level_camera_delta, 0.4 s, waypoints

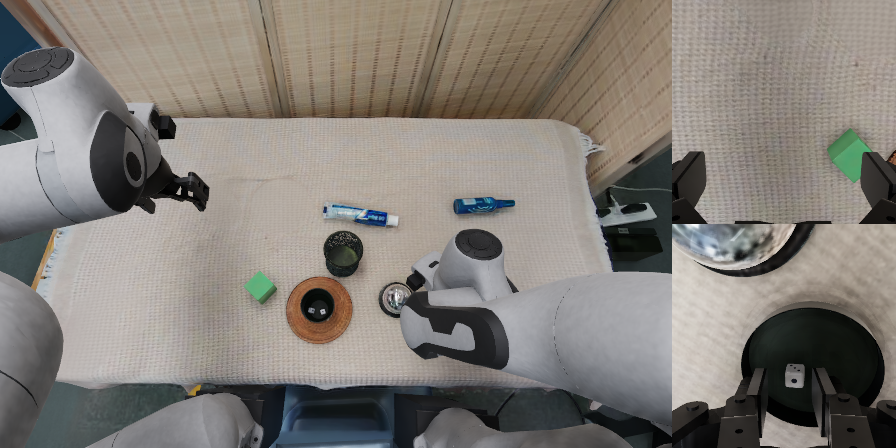R 219 840 93, 2 97 -26, 81 14 57, 26. L -299 598 277, 0 100 -1, 100 0 4, 85. Camera 876, -1 93 37, 100 1 0

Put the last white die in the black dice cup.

R501509501502500499501 L500500500500500500501
